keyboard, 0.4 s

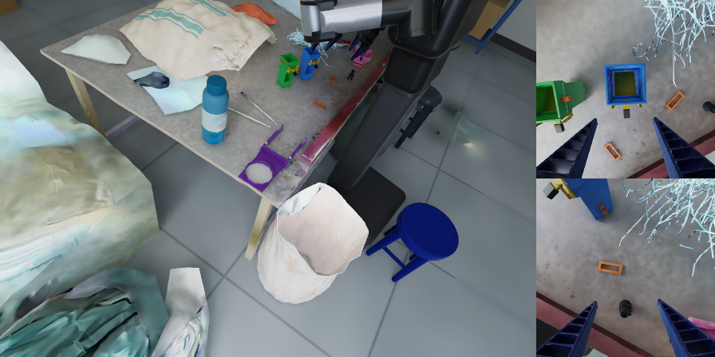R 521 738 1283, -37 93 2, 7 1 100, 78. L 342 694 1196, -12 95 30, 89 -3 45, 72. Camera 868, 14 81 57, 99 -17 0

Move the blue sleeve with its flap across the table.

R> d1 s1 l1 L> a3 r4 w13 k2 q1 z12
